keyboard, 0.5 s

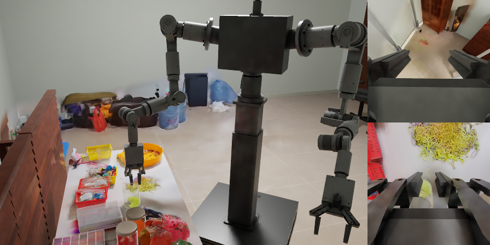R -245 845 1437, 0 100 -1, 96 1 26, 27. L 472 707 851, -34 67 -66, -88 0 47, 74. Base. Camera 930, 0 34 94, 100 0 0

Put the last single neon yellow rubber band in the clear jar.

R> f47 w4
